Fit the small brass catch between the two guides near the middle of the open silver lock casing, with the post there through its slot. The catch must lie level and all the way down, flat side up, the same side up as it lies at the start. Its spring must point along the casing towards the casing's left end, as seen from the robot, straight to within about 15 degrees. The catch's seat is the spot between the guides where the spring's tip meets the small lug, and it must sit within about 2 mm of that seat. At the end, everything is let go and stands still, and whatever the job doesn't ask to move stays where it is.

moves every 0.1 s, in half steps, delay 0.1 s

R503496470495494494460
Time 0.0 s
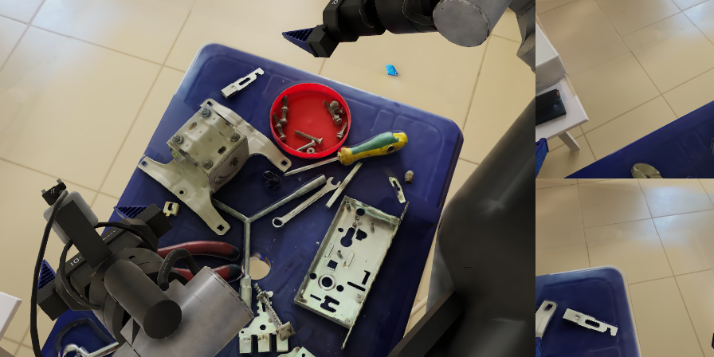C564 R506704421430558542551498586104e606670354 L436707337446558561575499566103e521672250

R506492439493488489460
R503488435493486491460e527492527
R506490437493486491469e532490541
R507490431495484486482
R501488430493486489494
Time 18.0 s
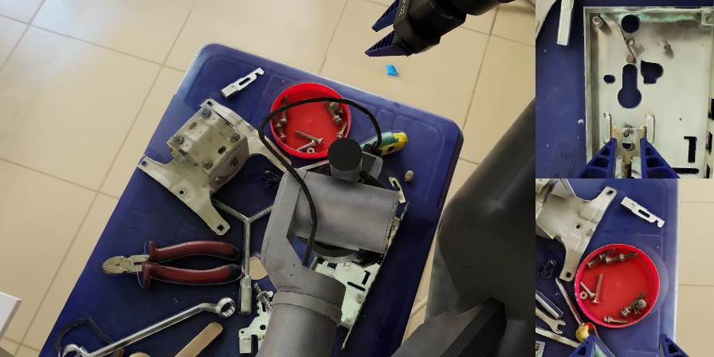C564 R527696400443581514528503596041e629644392 L520742345515595527591497458017e496668267

L500510498
L500508498
L502506498
L502506500
L500506500e490496505
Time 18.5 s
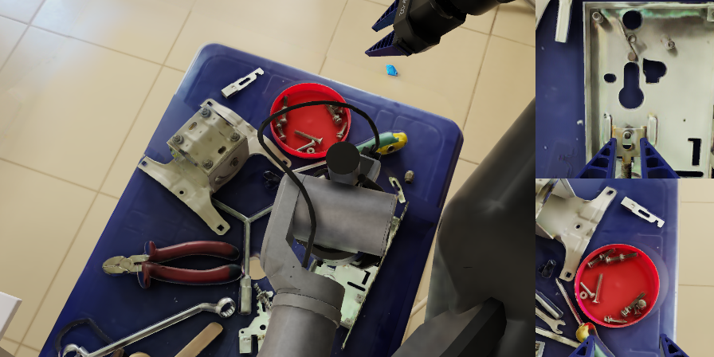C564 R527696400443581514528503596041e629644392 L520744345515595526591497458017e496668267

L500504500e488494503
L498504498
L500506498
L498506498
L500508498
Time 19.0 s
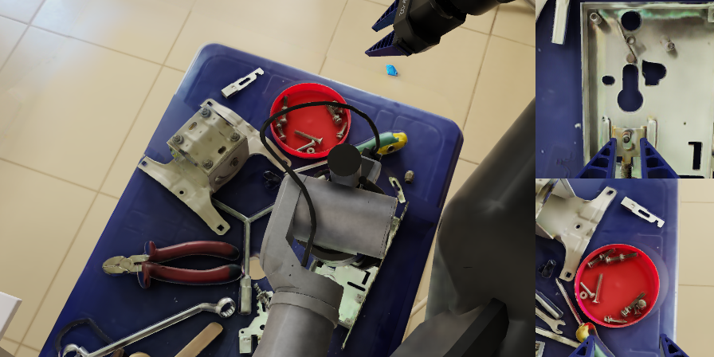C564 R527696400443581514528503596041e629644392 L520745345515595526591497458017e495667267

L500510500
L500510498
L500510498
L500510498
L500510496
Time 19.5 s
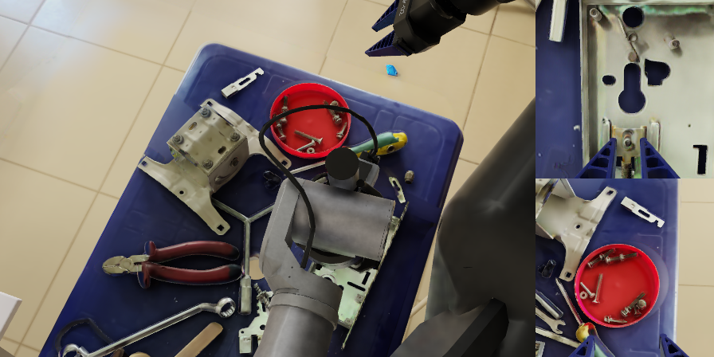C564 R527696400443581514528503596041e629644392 L519747345515595526591497458017e495667267

L502506498
Le492496503
Le490496503
hold
hold
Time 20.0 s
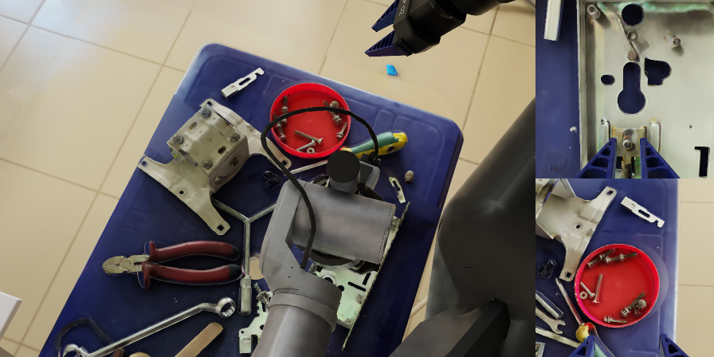C564 R527696400443581514528503596041e629644392 L520747345515595526591497458017e494667267

hold
L498500498500500498514
L498500498500500498508
hold
hold
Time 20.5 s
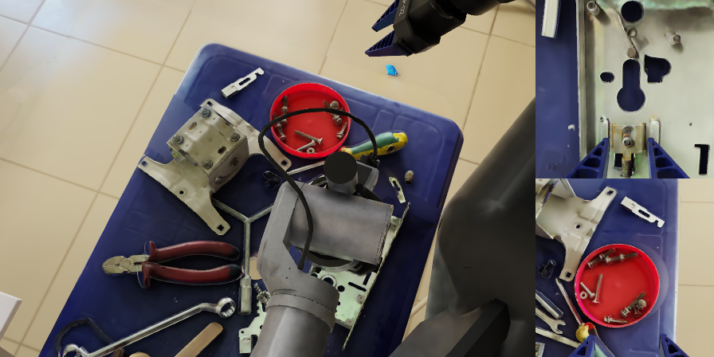C564 R527696400443581514528503596041e629644392 L520748344516595526591497458025e494667267

hold
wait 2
L500492500
L500484500
L500474500
L498468496
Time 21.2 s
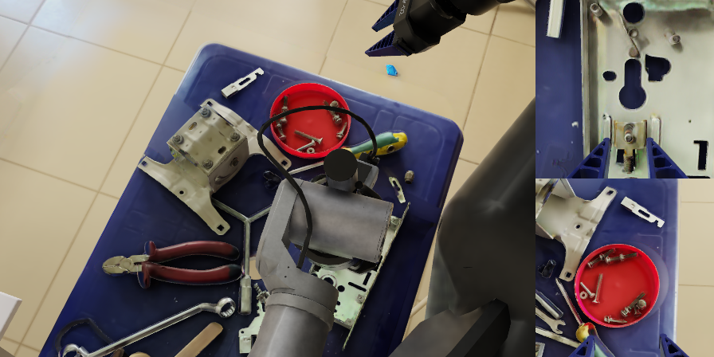C564 R527696400443581514528503596041e629644392 L520745344516595526591496458024e493666267

L495458494
L495452492
L495444488
L492438485
L495462492
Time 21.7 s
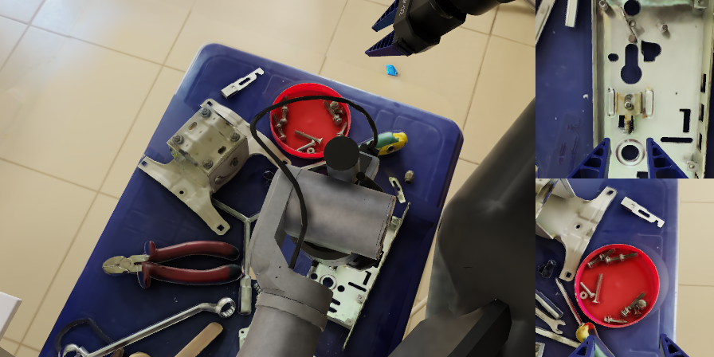C564 R527696400443581514528503596041e629644392 L518732341516595526591496458024e490665265

L498488500
hold
hold
hold
hold
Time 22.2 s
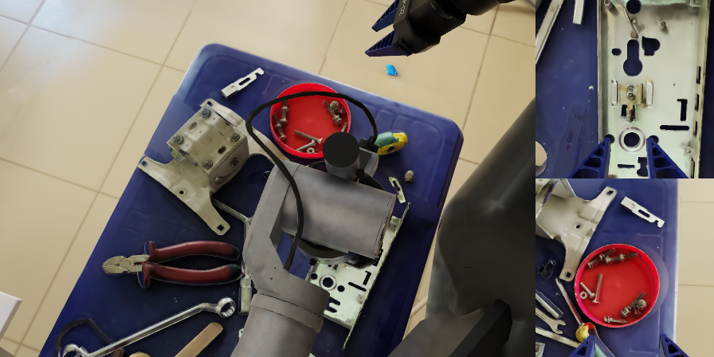C564 R527696400443581514528503596041e629644392 L517731341516595526591497458024e488664264

hold
hold
hold
hold
hold
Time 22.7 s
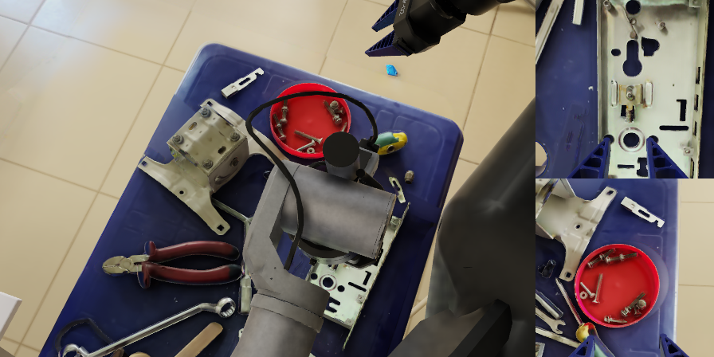C564 R527696400443581514528503596041e629644392 L517731341516595526591497458024e488664264

hold
hold
hold
hold
hold
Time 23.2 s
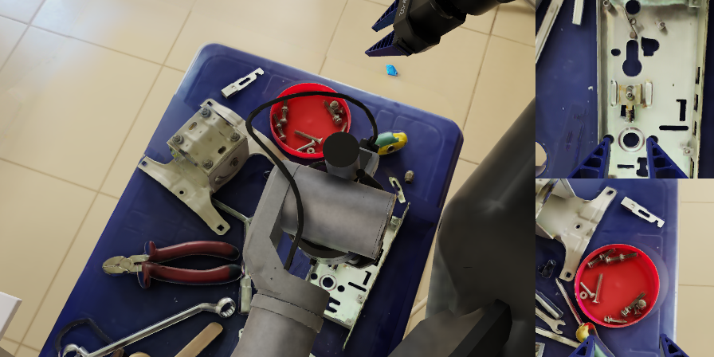C564 R527696400443581514528503596041e629644392 L517731341516595526591497458024e488664264

done
